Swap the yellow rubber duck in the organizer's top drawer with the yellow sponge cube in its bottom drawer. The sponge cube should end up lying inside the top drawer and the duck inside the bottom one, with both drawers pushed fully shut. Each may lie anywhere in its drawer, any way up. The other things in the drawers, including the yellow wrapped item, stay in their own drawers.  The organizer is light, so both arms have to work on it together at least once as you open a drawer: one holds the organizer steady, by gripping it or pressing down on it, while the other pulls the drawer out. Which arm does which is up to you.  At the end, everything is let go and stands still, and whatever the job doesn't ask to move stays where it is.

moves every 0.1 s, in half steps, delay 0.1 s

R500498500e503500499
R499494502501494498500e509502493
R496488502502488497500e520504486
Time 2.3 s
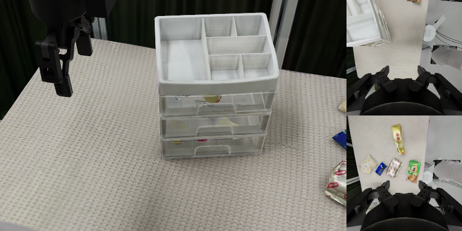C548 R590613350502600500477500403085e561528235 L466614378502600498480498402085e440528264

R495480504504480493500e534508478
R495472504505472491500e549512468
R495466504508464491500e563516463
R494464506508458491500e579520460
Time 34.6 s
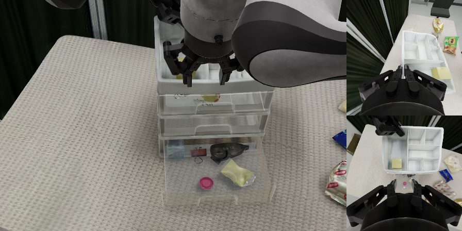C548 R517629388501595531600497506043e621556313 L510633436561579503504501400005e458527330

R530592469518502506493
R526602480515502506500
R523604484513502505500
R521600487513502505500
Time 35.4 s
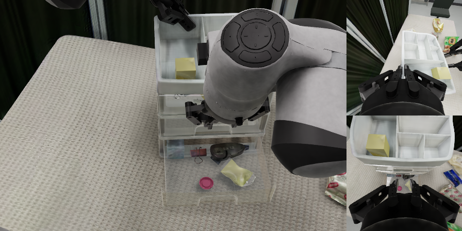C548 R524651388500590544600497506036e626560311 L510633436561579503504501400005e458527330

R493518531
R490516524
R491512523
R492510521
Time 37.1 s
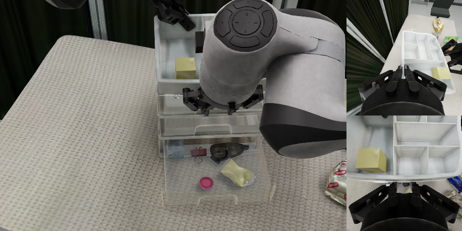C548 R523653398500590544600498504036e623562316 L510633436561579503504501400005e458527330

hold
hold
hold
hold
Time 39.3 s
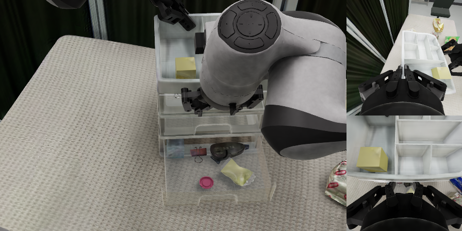C548 R523654398498590544600499505053e624562315 L510633436561579503504501400005e458527330

R508504426498502499515
R511504414498502499515
R510504408499502497515
R510504411499502497515
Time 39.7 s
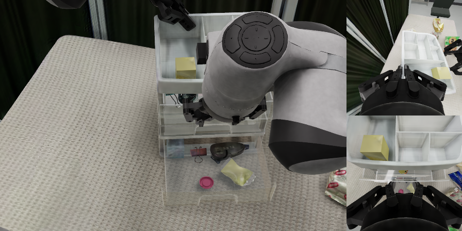C548 R523654389497590544600500506053e626561312 L510633436561579503504501400005e458527330

R509504429499502497515
R509504438499502497515
R507504444499502497515
R508504447499502497515
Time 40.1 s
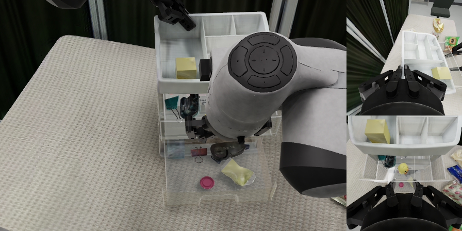C548 R524654382497590544600500506053e628561308 L510633436561579503504501400005e458527330

R508504451499502497515
R505504459499502497515
R505504464499504497515
R505504464499504497515
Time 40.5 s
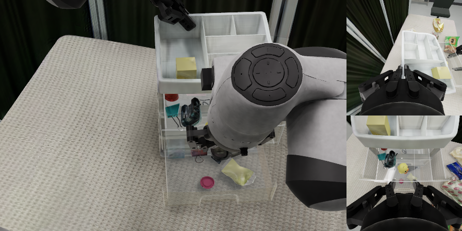C548 R524654377497590544600500506053e629560306 L510633436561579503504501400005e458527330

R505504464499504497515
R505502464499504497515
R505502468499504497515
R505502473499504497515
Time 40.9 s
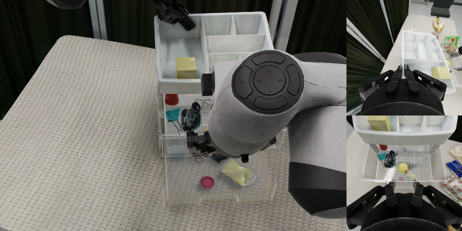C548 R524654374498590544600500506053e630560304 L510633436561579503504501400005e458527330

R505502480499502497515
R504502481499502497515
R505504484498502499515
R505502484498502499515
R504502486498502499515
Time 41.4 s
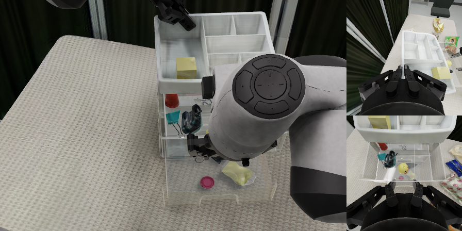C548 R524654373498590544600500506053e630559304 L510633436561579503504501400005e458527330

R504502489
R504502493
R504502498
hold
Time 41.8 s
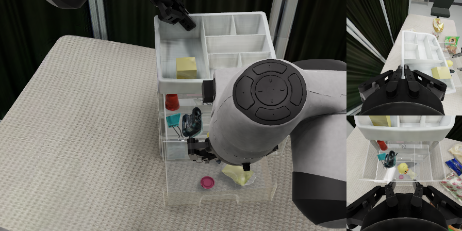C548 R524654371498590544600499506053e630559303 L510633436561579503504501400005e458527330

hold
hold
hold
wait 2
R502502501500502500485
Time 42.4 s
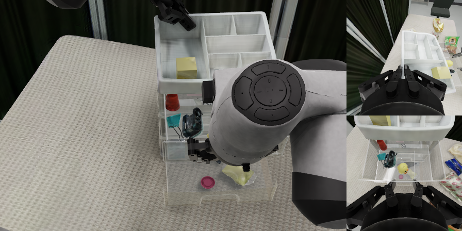C548 R524654371498590544600499506053e630558303 L510633436561579503504501400005e458527330

R502502501500502500485
R502502501500502500485
hold
R496502500499500502493
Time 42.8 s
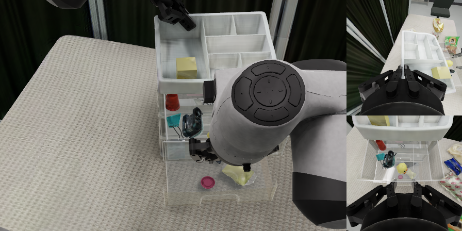C548 R526654372500590544600498504038e630558302 L510633436561579503504501400005e458527330

R488500497
R486500496
R488500497
R488500497
R488500497
R488500497
R489500498
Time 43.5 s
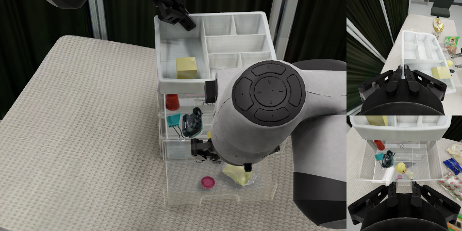C548 R526654372500590544600498505038e629557302 L510633436561579503504501400005e458527330

R493500500
hold
hold
hold
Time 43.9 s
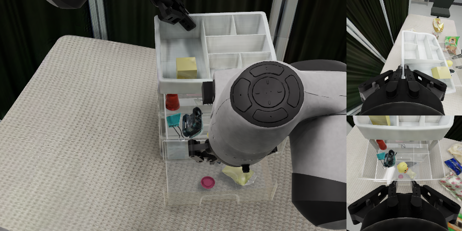C548 R525654371499590544600498505038e629558303 L510633436561579503504501400005e458527330

hold
hold
hold
hold
hold
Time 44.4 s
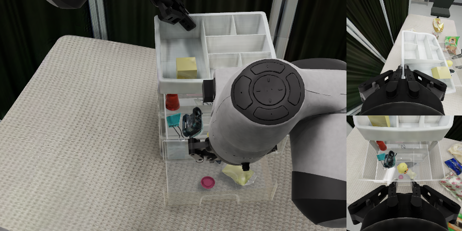C548 R525654372499590544600499505038e629558303 L510633436561579503504501400005e458527330

hold
hold
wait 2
R500496479489500498500
R503490460480500498500
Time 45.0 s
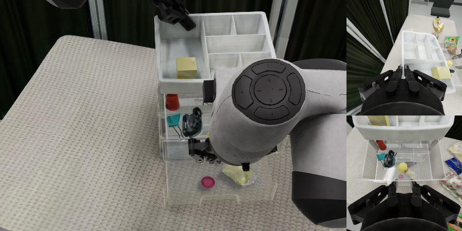C548 R525654371498591542600500504038e630558303 L510633436561579503504501400005e458527330

R495470465476498498500
R492448479475498495500
R491436492476498493500
R488432500476498493500
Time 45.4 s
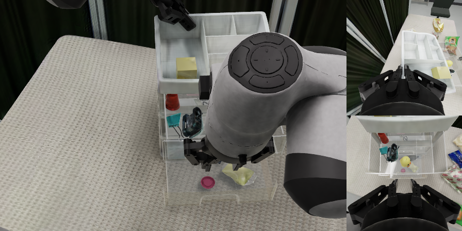C548 R522649366497596529600501504038e629558304 L510633436561579503504501400005e458527330

R478420506472498493500
R468406511465498493500
R469412537476496493500
R474424561491496492500
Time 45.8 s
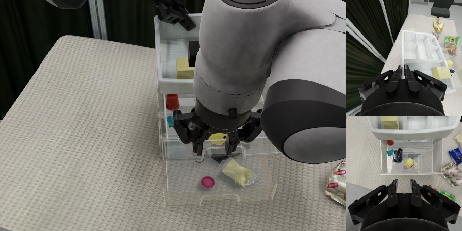C548 R517638368497599514600502504038e626558308 L510633436561579503504501400005e458527330

R482440575502496492500
R495464555503496490500
R500470560505498491507
R500470567506498490507
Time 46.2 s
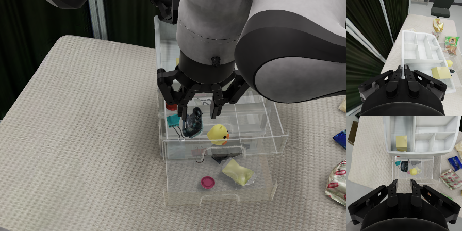C548 R512630377495599515600504506040e621558314 L510633436561579503504501400005e458527330

R498464582509498489505
R501470566509498489500
R501476573507498488500
R501482577505498487500
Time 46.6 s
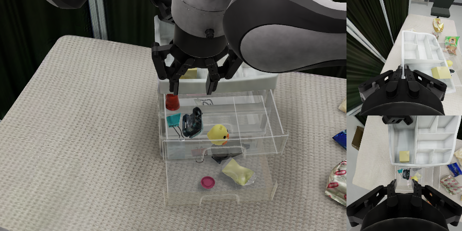C548 R510626387494598517600505506045e617557318 L510633436561579503504501400005e458527330

R502484584504500486500
R502486575504500486500
R504494565504500486500
R507500551503498488500
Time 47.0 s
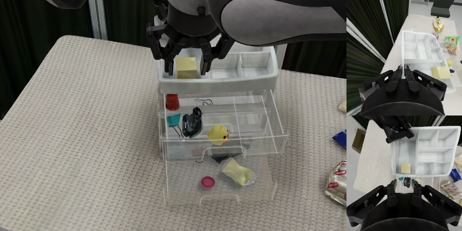C548 R508626397495598516600504506045e613558322 L510633436561579503504501400005e458527330

R511506544503498488500
R514506536504498489500
R514504531504500489500
R512500528506500490500
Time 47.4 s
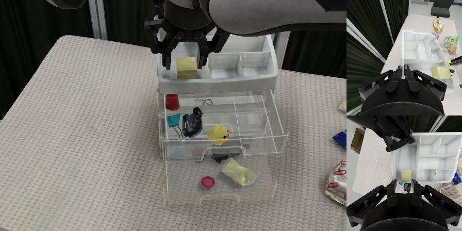C548 R507628402496599515600503506045e609558325 L510633436561579503504501400005e458527330

R512498528506498490500
R511498529506498490500
R511500529506498490500
R511496525506498490500
